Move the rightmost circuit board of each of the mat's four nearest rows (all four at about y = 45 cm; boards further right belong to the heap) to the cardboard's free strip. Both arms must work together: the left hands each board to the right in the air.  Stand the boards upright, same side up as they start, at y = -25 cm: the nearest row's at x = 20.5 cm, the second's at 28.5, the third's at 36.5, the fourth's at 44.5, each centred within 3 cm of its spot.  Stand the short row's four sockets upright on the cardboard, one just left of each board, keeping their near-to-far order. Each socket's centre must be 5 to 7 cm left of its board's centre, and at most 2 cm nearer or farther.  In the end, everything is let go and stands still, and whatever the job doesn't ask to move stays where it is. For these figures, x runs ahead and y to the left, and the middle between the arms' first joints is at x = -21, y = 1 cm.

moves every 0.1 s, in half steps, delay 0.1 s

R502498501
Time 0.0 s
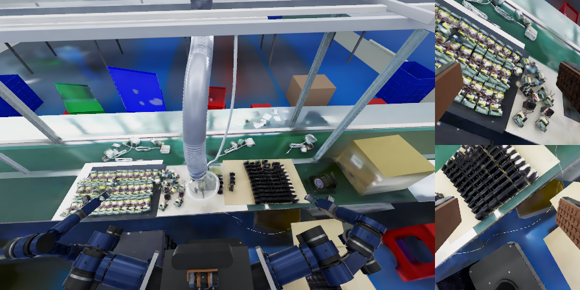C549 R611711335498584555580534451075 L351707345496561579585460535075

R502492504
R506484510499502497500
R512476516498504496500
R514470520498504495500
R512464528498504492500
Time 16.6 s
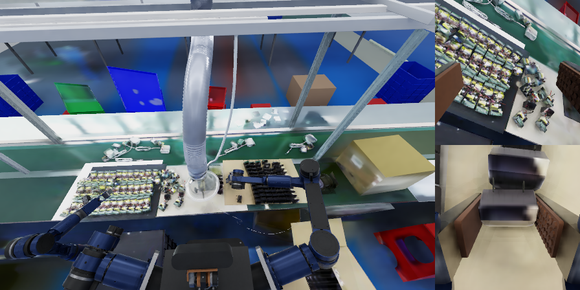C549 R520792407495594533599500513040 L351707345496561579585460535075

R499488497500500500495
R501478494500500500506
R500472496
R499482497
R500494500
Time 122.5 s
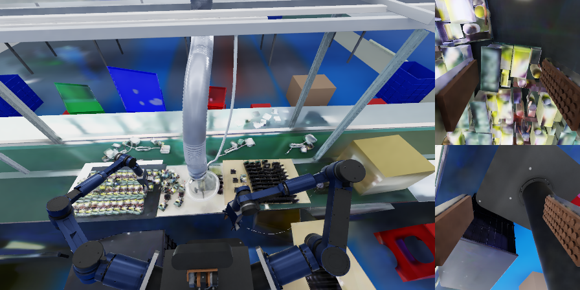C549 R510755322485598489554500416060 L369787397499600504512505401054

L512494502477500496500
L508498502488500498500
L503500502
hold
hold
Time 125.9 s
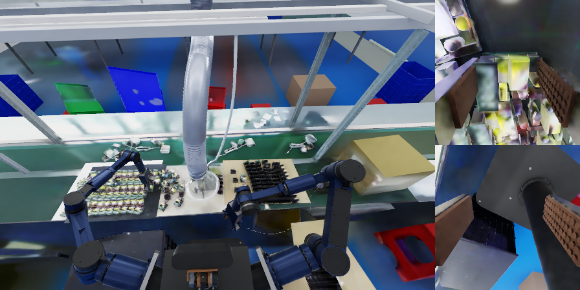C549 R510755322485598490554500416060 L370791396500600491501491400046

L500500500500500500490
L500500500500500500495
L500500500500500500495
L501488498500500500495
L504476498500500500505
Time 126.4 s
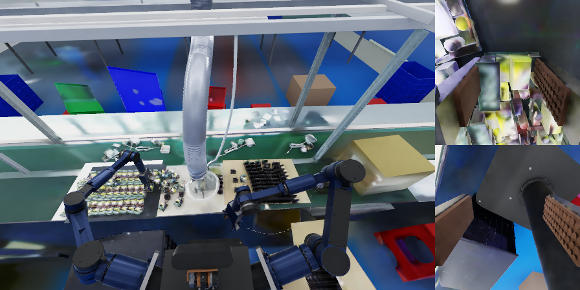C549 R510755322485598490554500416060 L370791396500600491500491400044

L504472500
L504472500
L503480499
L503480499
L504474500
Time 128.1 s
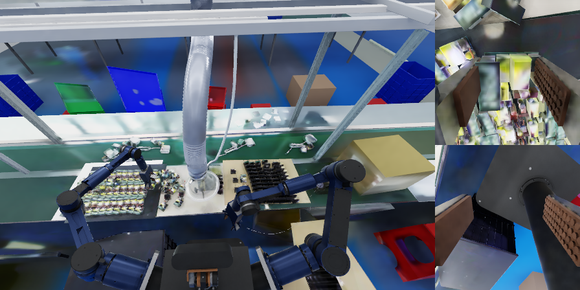C549 R510755322485598490554500416060 L380778393500600492487493401044

L592480456507550495500
L597476442510556494500
L600474430510562494500
L597474419510564494500
L594476408512564495500
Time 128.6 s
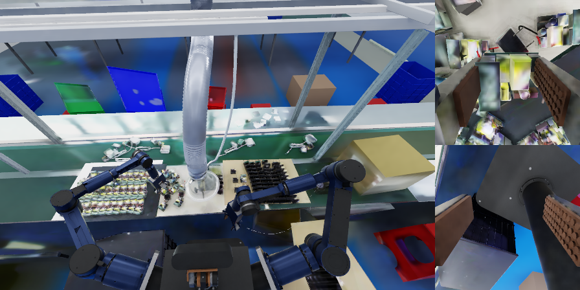C549 R510755322485598490554500416060 L406772377504600500437502422044

L584478401512564495500
L574478397509562496500
L561482397509558496500
L548488399509554496500
L535490410508546498500
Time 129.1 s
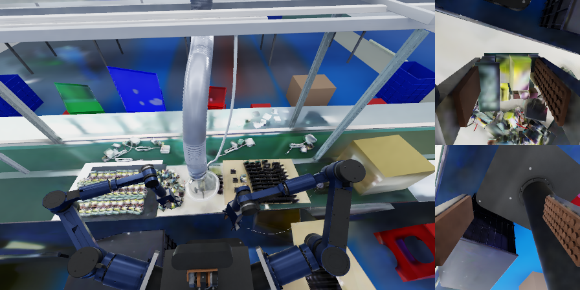C549 R510755322485598490554500416060 L426767349510599505405511471044

L525492427507538499500
L515496444505528498500
L509498468503514499500
L501498489
hold
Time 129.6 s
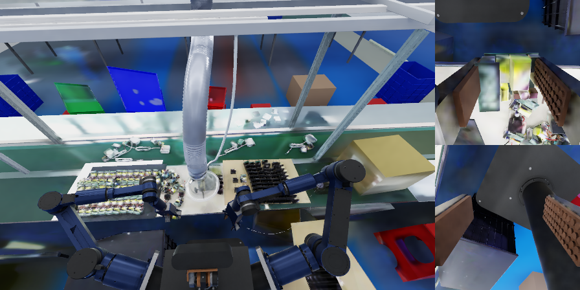C549 R510755322485598490554500416060 L431765335513599507401513497044

hold
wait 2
L506500501500504500500
L523498504503510499500
L546494508504520500500
L568492506504530500500
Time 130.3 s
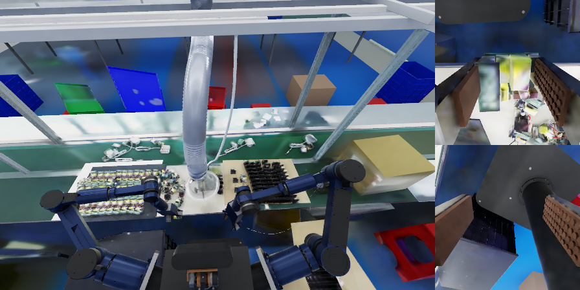C549 R510755322485598490554500416060 L434765335513599508401513503044

L584490502505536498500
L599490496507542499500
L611492487508546502500
L616494474510548503500
L618498462510548503500
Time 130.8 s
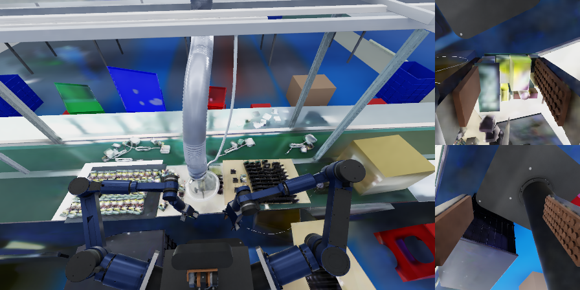C549 R510755322485598490554500416060 L460762335516598509409511541044

L614502452509548505500
L605506445509546505500
L594510440509542505500
L579512442507538504500
L562512448507530504500
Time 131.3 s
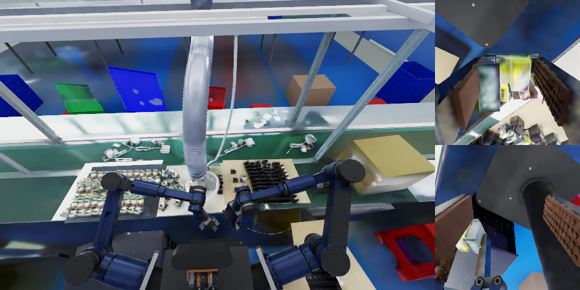C549 R510755322485598490554500416060 L488763322516598510434503575044

L543512460505522503500
L524508474502514501500
L508502491
hold
hold
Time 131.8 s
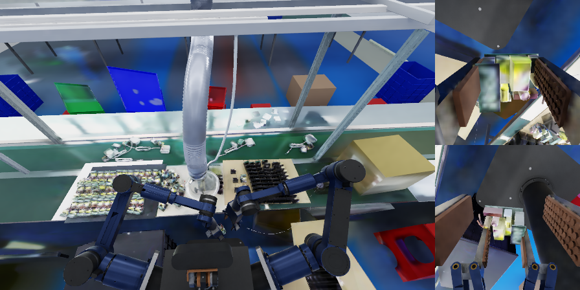C549 R510755322485598490554500416060 L496765314516598510446500584044

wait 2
R484518496501502498500
R452554480502504497500
R447562468
R476532477
R496506491
hold
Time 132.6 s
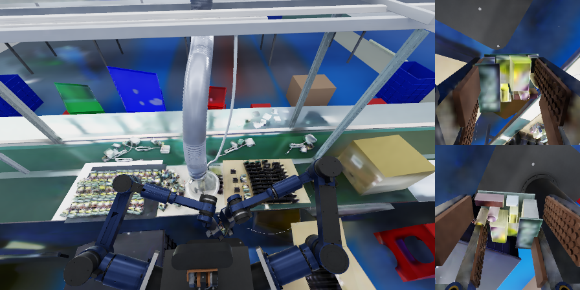C549 R502765318486599491553500415060 L496765314516598510446500584044

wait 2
R499500502500500500495
R500500500498500499495
R500500500500500500490
R500500500500500500490
R500500500498500499490
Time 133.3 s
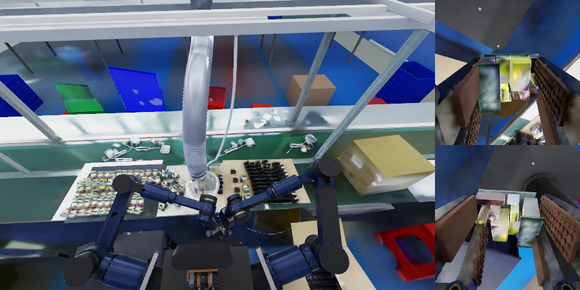C549 R501765318486599491553499415051 L496765314516598510446500584044

R500500500500500500490
R500500500500500500490
R500500500500500500495
R500500500500500500495
R502500501500500500495
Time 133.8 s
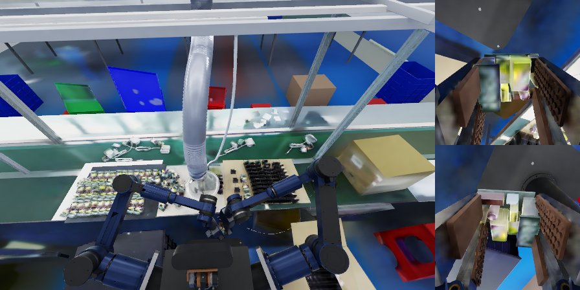C549 R501765318486599490553499415045 L496765314516598510446500584044

R500500500500500500505
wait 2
L500500500500500500514
L500500500500500500511
L500500500500500500508
hold
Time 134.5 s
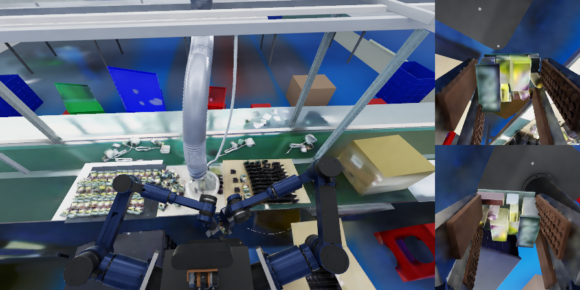C549 R501765318486599490553499415045 L496765314516598510446500584054

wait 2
L495490497
L491480492
L488476493
L488476493
L490476494
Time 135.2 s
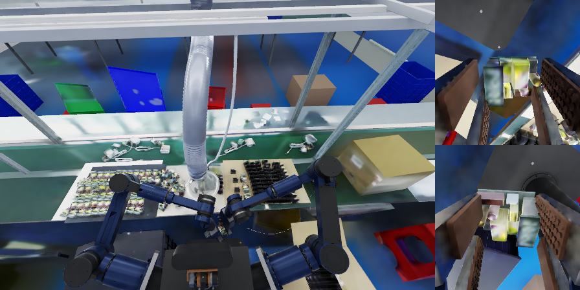C549 R501765318486599490553499415045 L495762313516598510447500585054

L489476496
L492486498
L498496499
hold
hold
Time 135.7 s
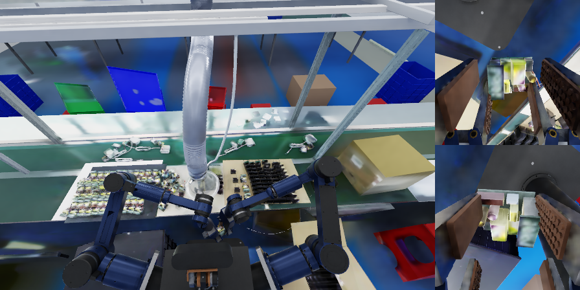C549 R501765318486599490553499415045 L493758311517598510446500584054

hold
R498498520499504502500
R498496568495510509500
R510496621491518516500
R532504650491526516500
R552512643495526513500
R545512595498518508500
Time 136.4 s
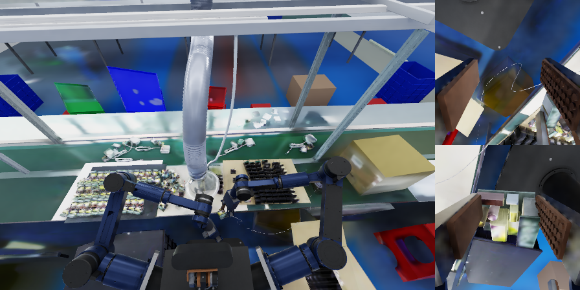C549 R505764344474596488541500409045 L493757311517598510446500584054

R522506538498508503500
R504500505
hold
hold
hold
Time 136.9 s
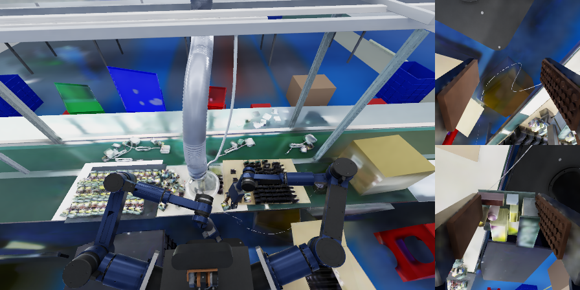C549 R509765352471595489536500407045 L493757311517598510446500584054

hold
R499500506
R499502522
R499504543500502500500
R499504562500504500500
R502506577500506500500
R505510593499506502500
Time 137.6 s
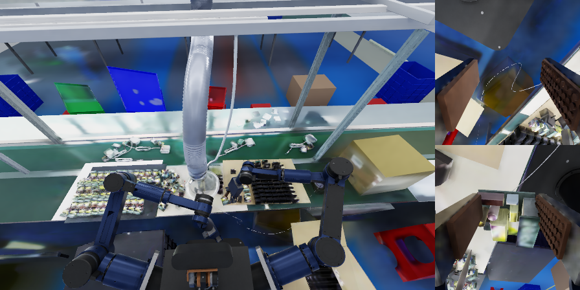C549 R509766364470595490534500406045 L493757311517598510446500584054

R512512601501506503500
R519514608501508503500
R526516612499508502500
R532518610499510502500
R540520608501510503500
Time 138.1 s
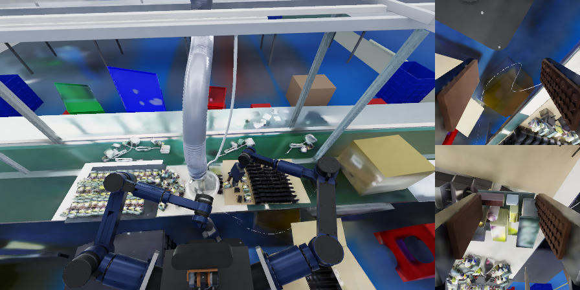C549 R514769393468594492528501404045 L493757311517598510446500584054

R547522603501508503500
R552522594501508503500
R554522583503508502500
R558522577503508502500
R557520565501506503500
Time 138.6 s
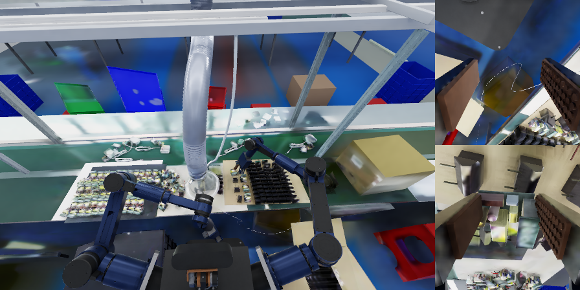C549 R528775420465594496522504402045 L493757311517598510446500584054

R552518555503506502500
R544516544503506502500
R540512532
R529510521502504501500
R514506512
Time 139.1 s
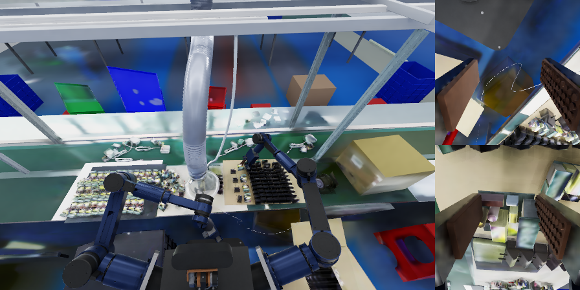C549 R541779432463593500518507402045 L493757311517598510446500584054

R507502504
hold
hold
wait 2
R500526500
R502572501502500497500
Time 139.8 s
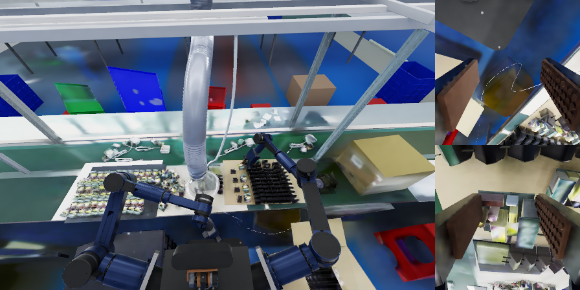C549 R542780433463593500517507402045 L493757311517598510446500584054

R502582497
R501542494
R501508498
hold
hold
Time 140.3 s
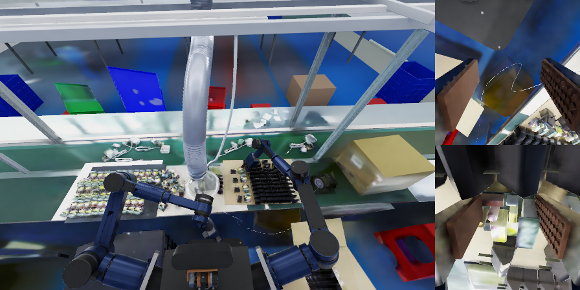C549 R542792432464593501517507402045 L493757311517598510446500584054

hold
R500500500502500501514
R500500500502500501513
R500500500500500500510
hold
hold
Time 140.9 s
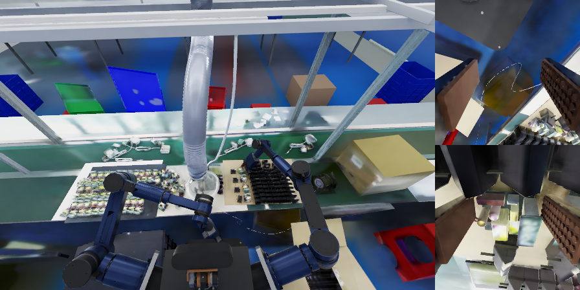C549 R542792433464593502516508402056 L493757311517598510446500584054

hold
hold
R504490500
R509478500
R512474500
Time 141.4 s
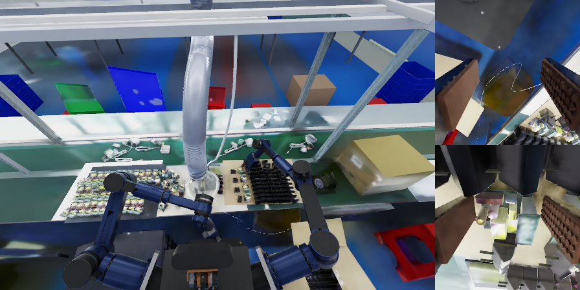C549 R543791433464593501517508402056 L493757311517598510446500584054

R512474500
R511474501
R509476500
R509474500
R511474501
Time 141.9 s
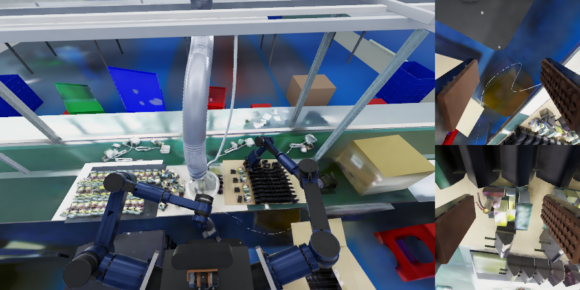C549 R546784433464593502517508402056 L493757311517598510446500584054

R511474501
R509474500
R510474499
R509476500
R506486501
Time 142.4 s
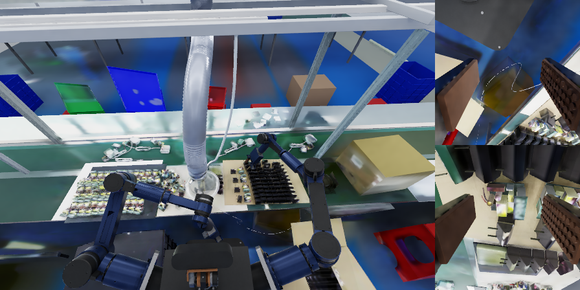C549 R548777432464593502517508402056 L493757311517598510446500584054

hold
hold
hold
hold
hold
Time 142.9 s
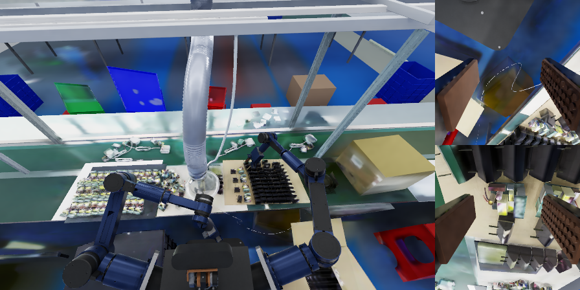C549 R549776433464593502517508402056 L493757311517598510446500584054

hold
hold
hold
hold
hold
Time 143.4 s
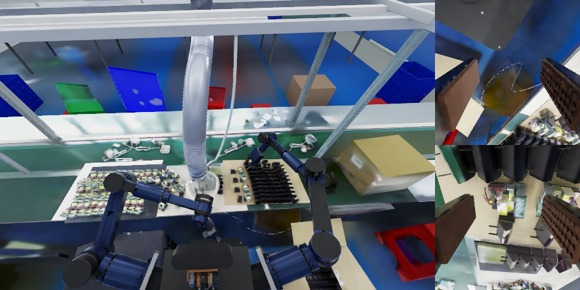C549 R549776433464593502517508402056 L493757311517598510446500584054

hold
hold
hold
hold
hold
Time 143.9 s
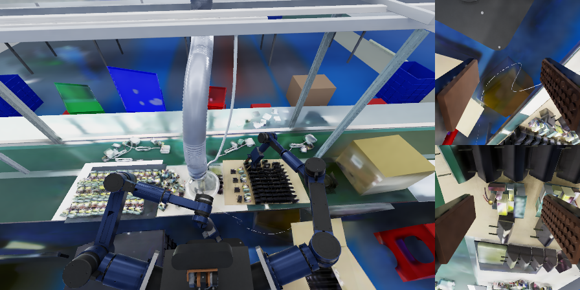C549 R549776433464593502517508402056 L493757311517598510446500584054

done
